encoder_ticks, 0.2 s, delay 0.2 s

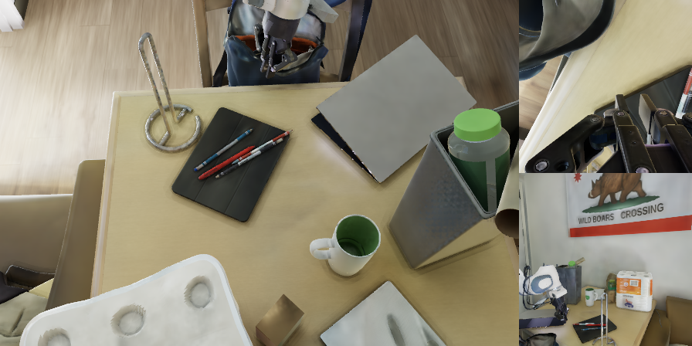R joints 29 21 -24 -129 -9 158 62, 578 35 121, 18 -16 -97, 75 66 2, 19. Camera 1281 112 974, -45 -6 -89, -14 99 0
2382,2283,1779,577,1951,3841,2755,19

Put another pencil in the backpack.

2312,2418,1814,736,1980,3830,2682,19
